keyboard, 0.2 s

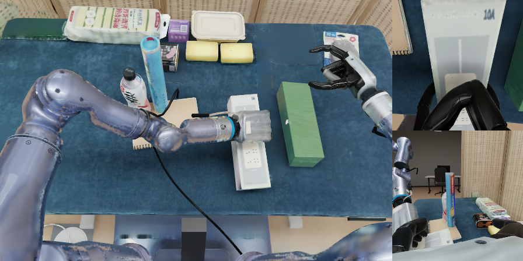R 298 597 459, -99 -3 16, 16 -1 99, 90, tips -12 79 135, -18 155 142, -26 78 89, -36 77 70, -51 83 60. L 154 763 352, -1 100 -3, 100 1 9, 70, tips 25 82 126, 41 140 141, 37 73 85, 46 78 65, 62 74 56. Camera 850, 2 90 44, 100 -2 0

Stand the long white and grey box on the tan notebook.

R> z6 L> a20 r16 s11 i6 j1 x24
